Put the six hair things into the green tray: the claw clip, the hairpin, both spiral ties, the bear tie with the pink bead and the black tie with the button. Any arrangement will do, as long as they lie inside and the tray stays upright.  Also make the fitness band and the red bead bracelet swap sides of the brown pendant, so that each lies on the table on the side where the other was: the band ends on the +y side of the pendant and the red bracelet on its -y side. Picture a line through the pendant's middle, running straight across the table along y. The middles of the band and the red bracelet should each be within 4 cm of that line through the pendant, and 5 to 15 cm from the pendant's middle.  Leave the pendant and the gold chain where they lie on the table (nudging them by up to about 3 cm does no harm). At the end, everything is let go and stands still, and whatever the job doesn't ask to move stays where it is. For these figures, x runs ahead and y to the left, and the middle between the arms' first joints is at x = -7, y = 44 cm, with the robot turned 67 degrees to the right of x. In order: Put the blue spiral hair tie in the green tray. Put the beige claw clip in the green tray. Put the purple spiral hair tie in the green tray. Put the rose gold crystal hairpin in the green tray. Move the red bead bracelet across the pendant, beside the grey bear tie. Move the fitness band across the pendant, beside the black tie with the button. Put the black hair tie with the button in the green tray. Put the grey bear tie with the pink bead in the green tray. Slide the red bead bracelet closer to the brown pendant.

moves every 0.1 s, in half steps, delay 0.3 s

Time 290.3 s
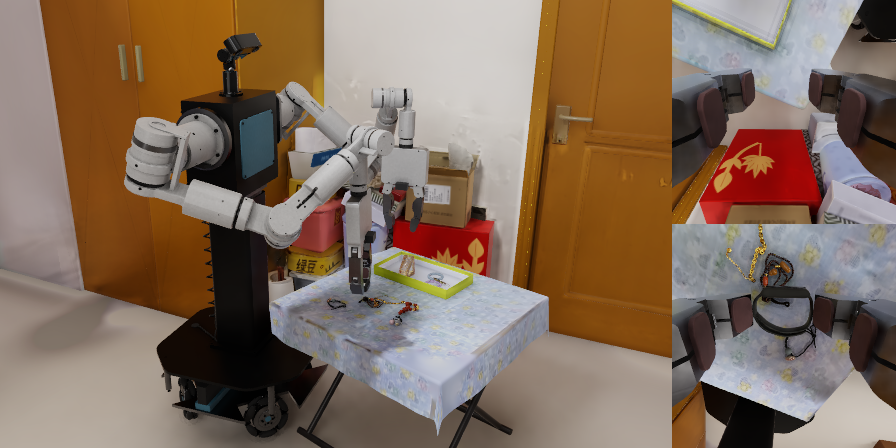C520 R516705672503600500473501404059e467637621 L557693764500600500407500537071e538641816

R467540561499482503500
R477542536499488503500
R490540512
R496532506
R497522503
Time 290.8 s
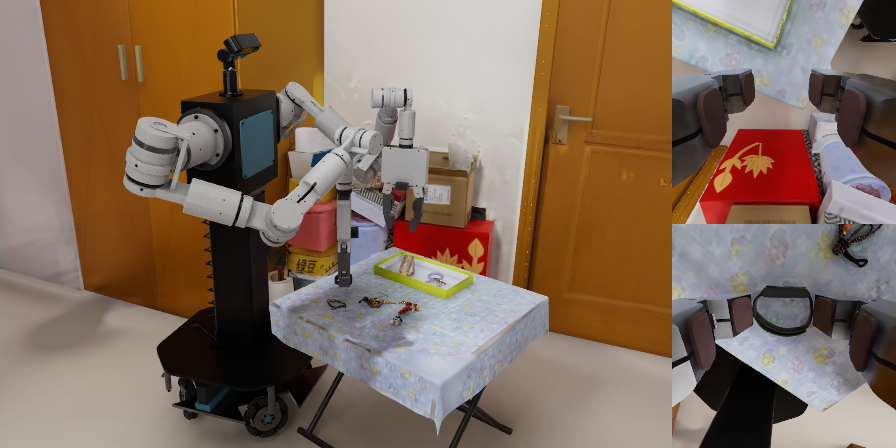C520 R505711693500600500494500400059e466639632 L557693764500600500407500537071e538641816

R498510501500498500520
R500502500500498500520
R500500500500500500521
R500500500500500500518e505492490
Re505490490
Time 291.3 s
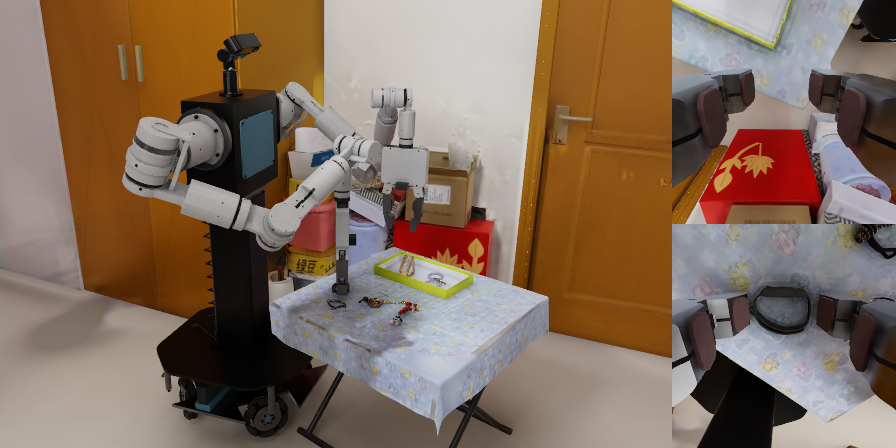C520 R504717694500600500495500400074e464641633 L557693764500600500407500537071e538641816

hold
hold
hold
hold
hold
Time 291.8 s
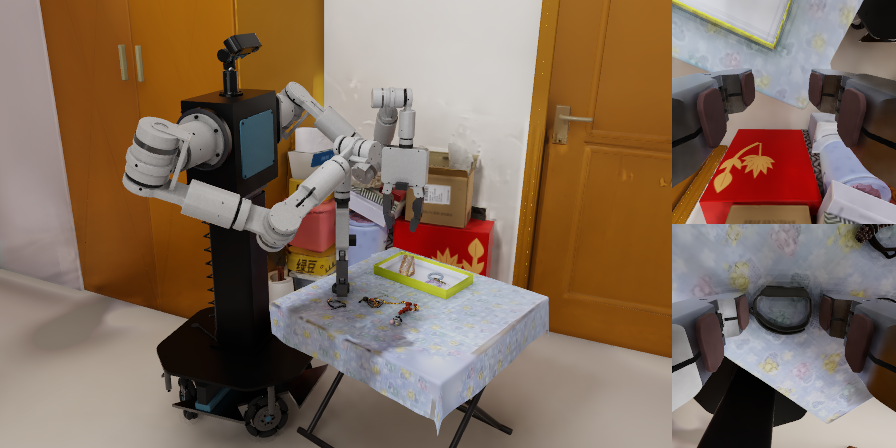C520 R504718694500600500496500400090e465641632 L557693764500600500407500537071e538641816

hold
hold
hold
hold
hold
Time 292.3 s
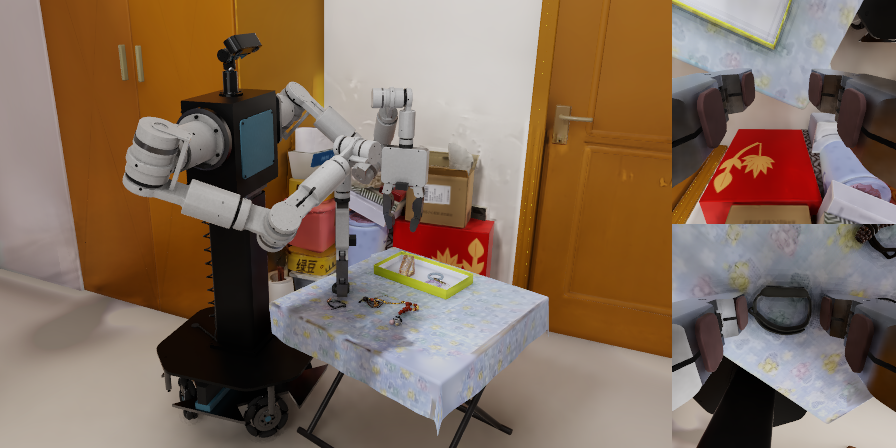C520 R504718694500600500496500400092e465641632 L557693764500600500407500537071e538641816

hold
hold
hold
hold
hold
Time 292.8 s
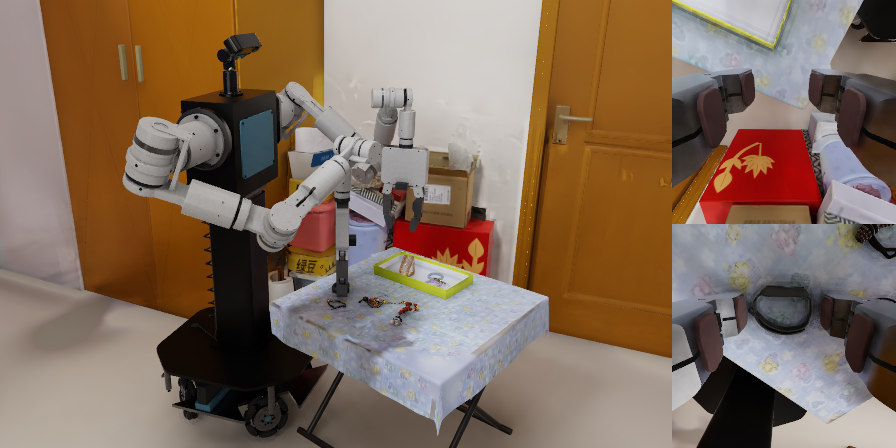C520 R504718694500600500496500400092e465641632 L557693764500600500407500537071e538641816

hold
hold
hold
hold
hold
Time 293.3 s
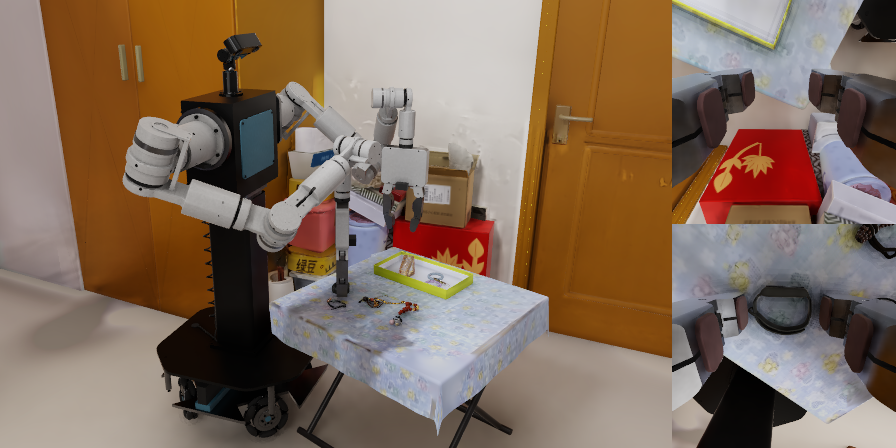C520 R504718694500600500496500400090e465641632 L557693764500600500407500537071e538641816

hold
hold
hold
hold
hold
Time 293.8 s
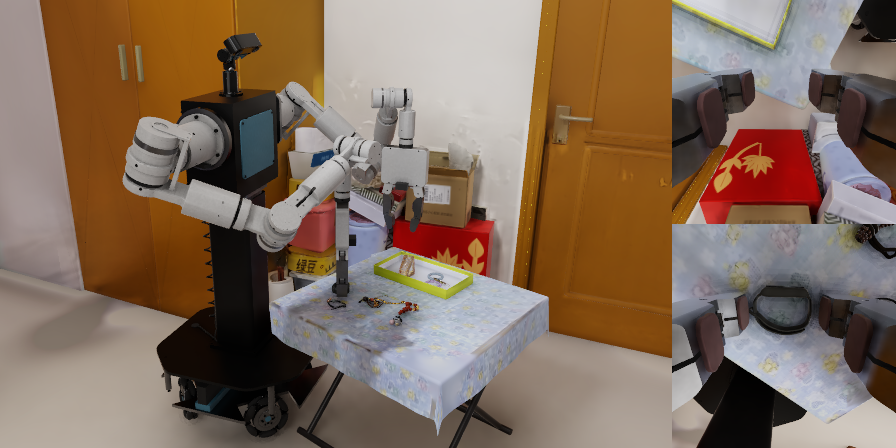C520 R504718694500600500496500400090e465641632 L557693764500600500407500537071e538641816

hold
hold
hold
hold
hold
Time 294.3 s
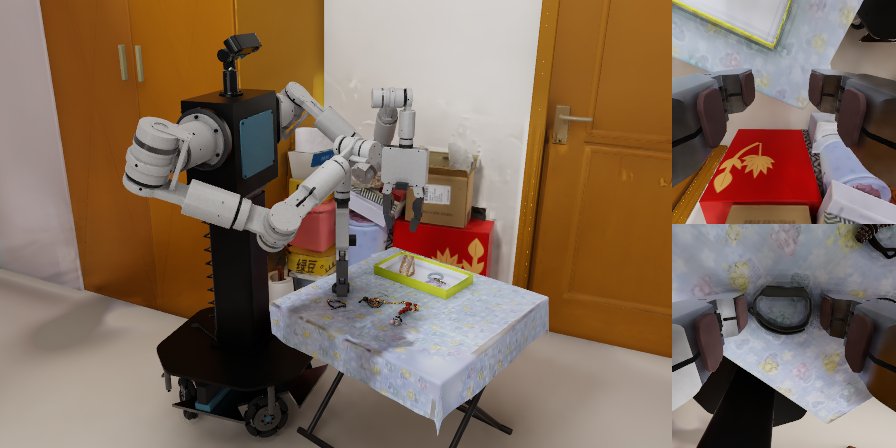C520 R504718694500600500496500400092e465641632 L557693764500600500407500537071e538641816

hold
hold
hold
hold
hold
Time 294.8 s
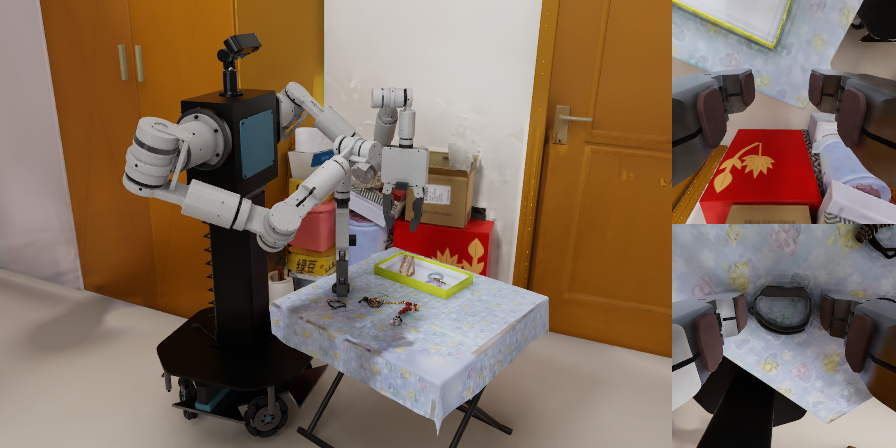C520 R504718694500600500496500400092e465641632 L557693764500600500407500537071e538641816

hold
hold
hold
hold
hold
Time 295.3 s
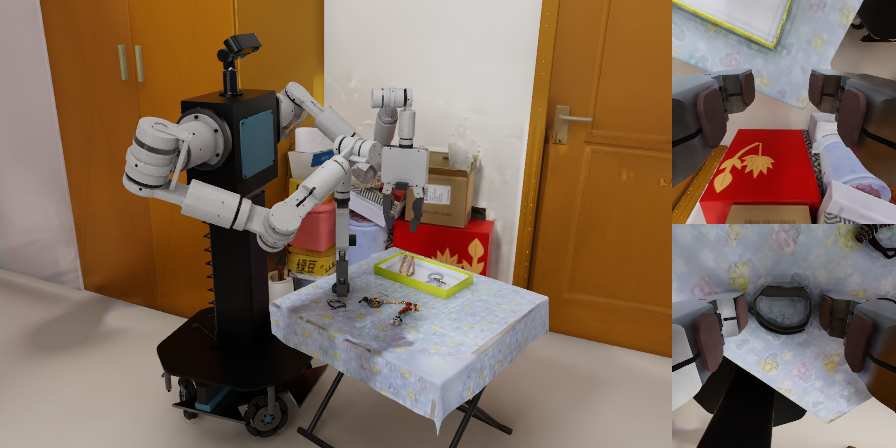C520 R504718694500600500496500400090e465641632 L557693764500600500407500537071e538641816

hold
hold
hold
hold
hold
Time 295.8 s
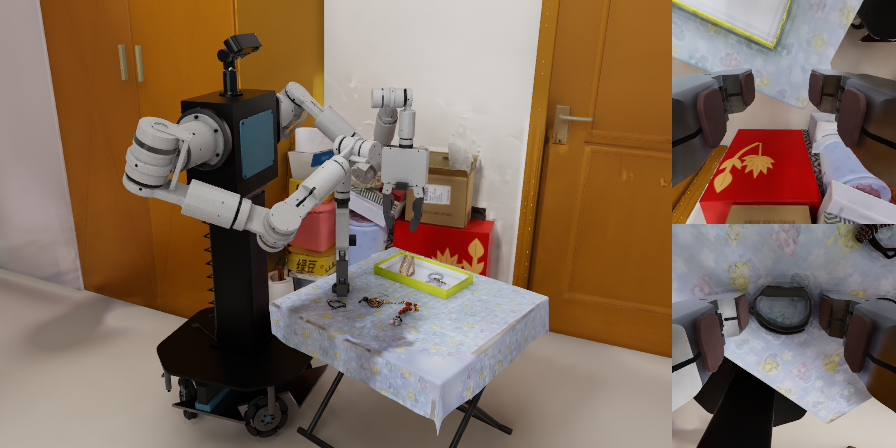C520 R504718694500600500496500400090e465641632 L557693764500600500407500537071e538641816

hold
hold
hold
hold
hold
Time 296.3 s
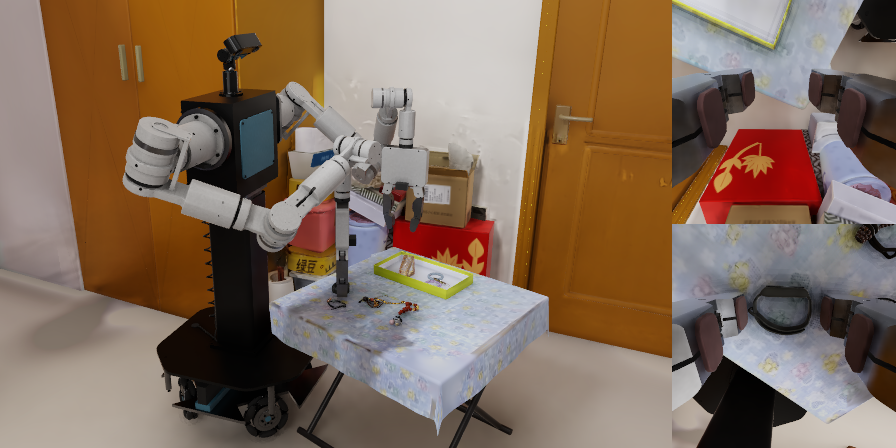C520 R504718694500600500496500400092e465641632 L557693764500600500407500537071e538641816

hold
hold
hold
R499484498
R499468496
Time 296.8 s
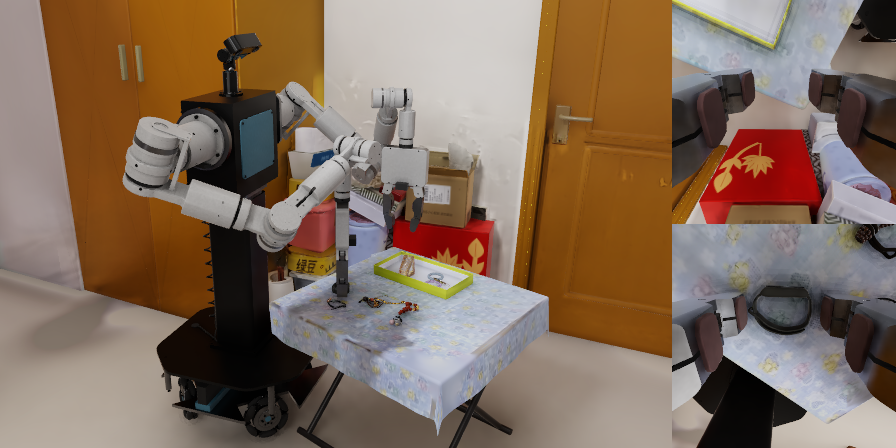C520 R504718694500600500496500400091e465640632 L557693764500600500407500537071e538641816

R497456474500496500500
R491448452499492498500
R488470426499488498491
R485494407500486500493
R489514429500492500505
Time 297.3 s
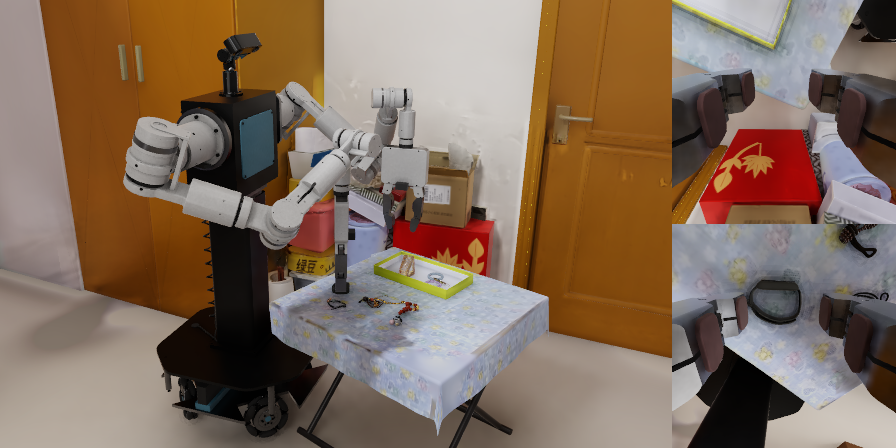C520 R502710690499600500498500400090e466638629 L557693764500600500407500537071e538641816

R494528455500496500500
R496518478
R498506494
hold
hold
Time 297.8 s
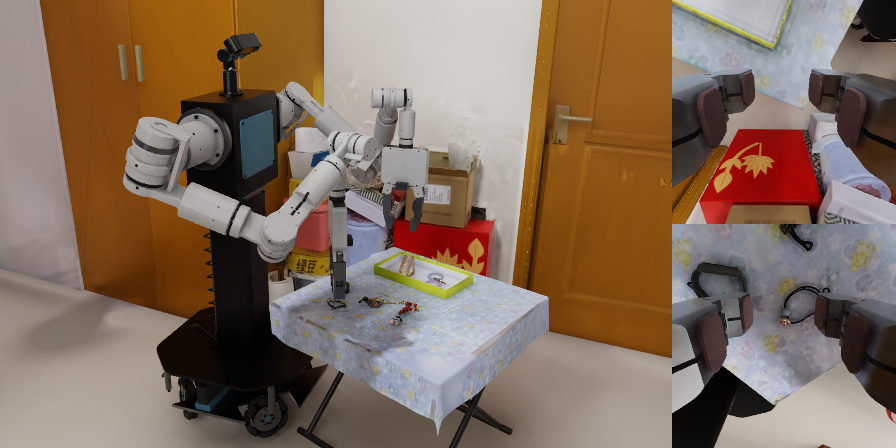C520 R500710674500600500506500400079e464641615 L557693764500600500407500537071e538641816

hold
hold
hold
hold
hold
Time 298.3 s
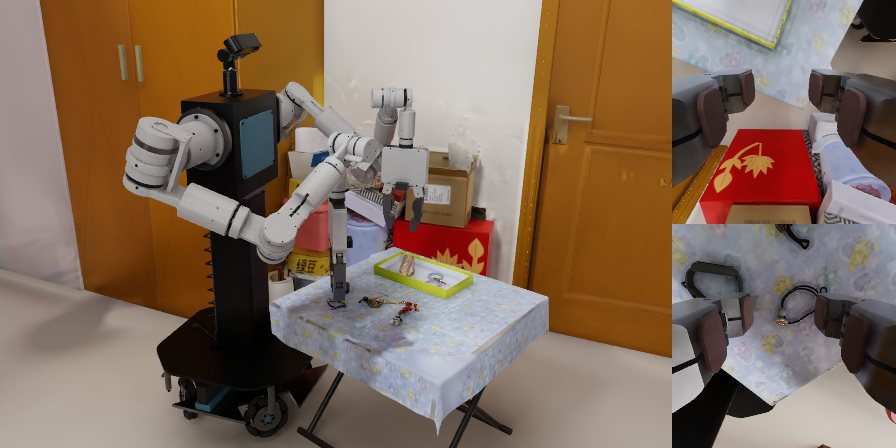C520 R500711673500600500506500400079e463642615 L557693764500600500407500537071e538641816

hold
hold
hold
hold
hold
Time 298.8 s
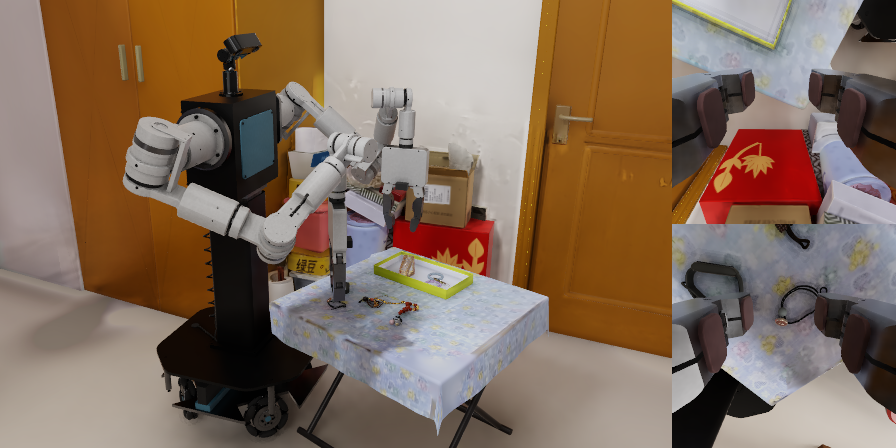C520 R500711673500600500506500400080e463642615 L557693764500600500407500537071e538641816

hold
hold
hold
hold
hold
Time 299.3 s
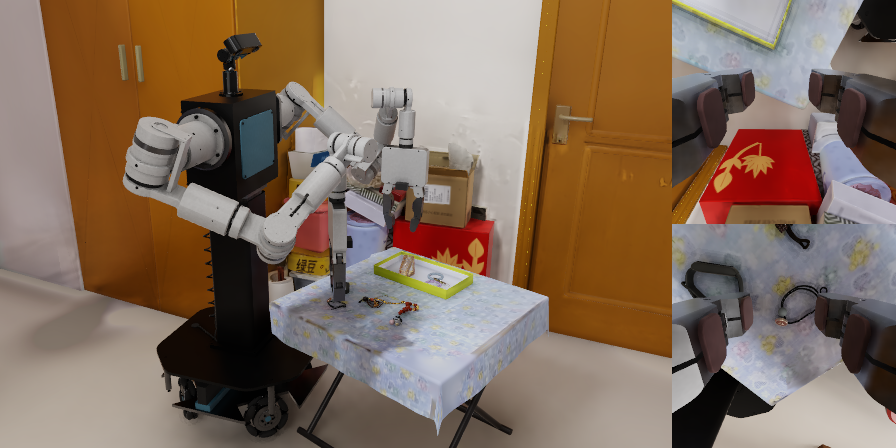C520 R500711673500600500506500400081e463642615 L557693764500600500407500537071e538641816

hold
hold
hold
hold
hold
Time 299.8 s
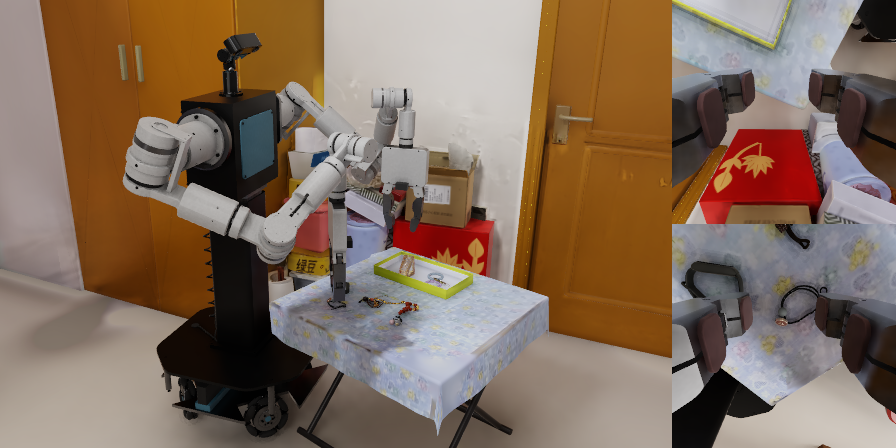C520 R500711673500600500506500400082e463642615 L557693764500600500407500537071e538641816

hold
hold
hold
hold
hold
